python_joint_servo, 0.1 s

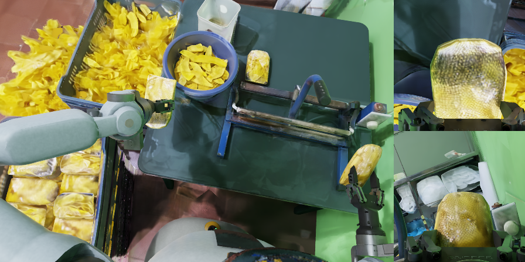R joints -109 64 46 106 54 20 -18, 363 -392 183, 100 6 -7, 3 -93 -36, 73. L joints 142 22 -87 -121 54 -7 47, 479 243 190, 56 -7 -83, -4 99 -11, 85. Camera 110 63 1027, 33 5 -94, 16 -99 0
right.servo_j([-1.897, 1.116, 0.803, 1.852, 0.950, 0.345, -0.318])
right.gripper.move(0.073)
left.servo_j([2.480, 0.387, -1.512, -2.117, 0.948, -0.121, 0.820])
left.gripper.move(0.085)

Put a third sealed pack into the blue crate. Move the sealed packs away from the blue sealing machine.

right.gripper.move(0.051)
left.servo_j([2.536, 0.261, -1.520, -2.052, 0.868, -0.023, 0.850])
left.gripper.move(0.062)
